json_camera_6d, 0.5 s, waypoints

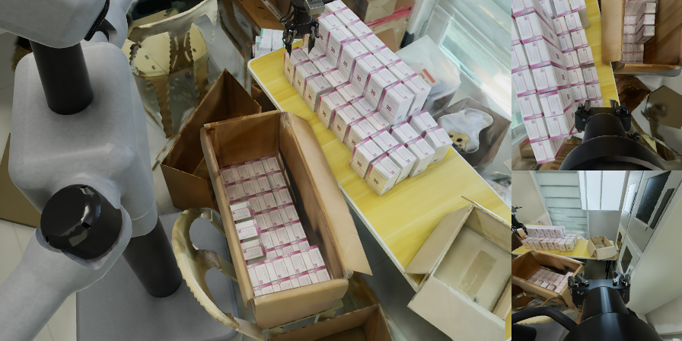R 87 333 792, 67 -10 74, 58 69 -43, 88. L 128 -345 1362, 1 53 85, -96 25 -14, 57. Camera 1131, 0 -52 -86
{"right": {"position": [0.087, 0.333, 0.792], "rotation": [0.463, -0.721, -0.516, 0.584, 0.685, -0.435], "gripper": 0.088}, "left": {"position": [0.128, -0.345, 1.362], "rotation": [0.287, 0.808, -0.515, -0.958, 0.248, -0.145], "gripper": 0.057}}

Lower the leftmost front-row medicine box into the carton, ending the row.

{"right": {"position": [0.087, 0.333, 0.792], "rotation": [0.463, -0.721, -0.516, 0.584, 0.685, -0.435], "gripper": 0.088}, "left": {"position": [0.111, -0.399, 1.406], "rotation": [0.469, 0.755, -0.459, -0.883, 0.403, -0.239], "gripper": 0.057}}
